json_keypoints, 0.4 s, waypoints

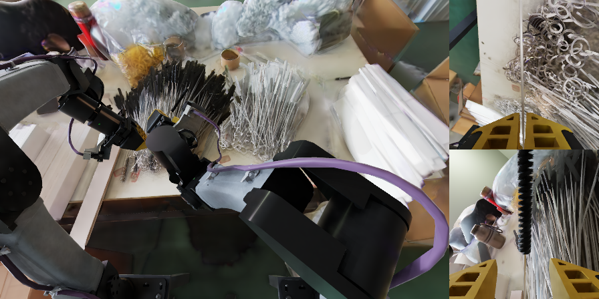R 391 142 170, 93 35 -14, 13 -64 -75, 39. L 344 212 119, -8 -57 -82, 87 36 -34, 1. Camera 62 -23 570, 50 4 -87, 1 -100 -4
{"right": {"points": [280.2, 99.7, 187.2, 387.3, 161.1, 192.7, 395.1, 123.1, 148.1]}, "left": {"points": [353.6, 279.8, 217.3, 353.0, 215.4, 115.6, 334.8, 207.8, 122.6]}}

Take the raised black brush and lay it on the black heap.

{"right": {"points": [280.8, 99.9, 187.3, 388.0, 161.3, 193.2, 395.8, 123.0, 148.1]}, "left": {"points": [355.3, 280.4, 215.3, 353.8, 216.0, 113.5, 336.4, 208.8, 120.3]}}
